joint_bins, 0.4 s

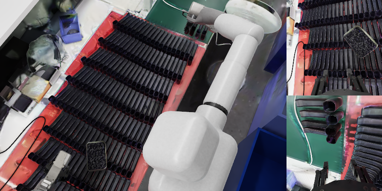R joints 65 92 -98 -64 -124 -34 -22, 288 -773 139, 22 -36 -91, -7 92 -39, 49. L joints -80 70 86 -107 -34 21 -52, 431 175 257, 23 -57 -79, -97 -4 -26, 42. Camera 53 208 1379, 19 -36 -91, -89 -46 0

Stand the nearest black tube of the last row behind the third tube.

128 127 128 128 128 128 127 177 128 128 128 128 128 128 128 148
